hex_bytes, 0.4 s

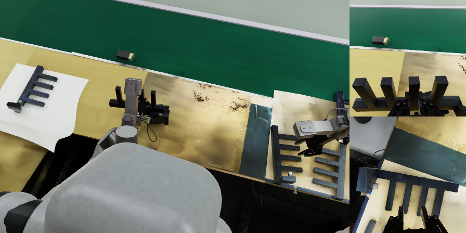R 423 938 360, -35 94 -3, -10 -1 99, 31. L -115 901 521, 11 54 83, 99 1 -13, 14. Camera 1025, 0 89 45, 100 0 0

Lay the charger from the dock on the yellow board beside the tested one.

6E67AA7C576D9419548C780D5DC8165E25AB9B2FFF
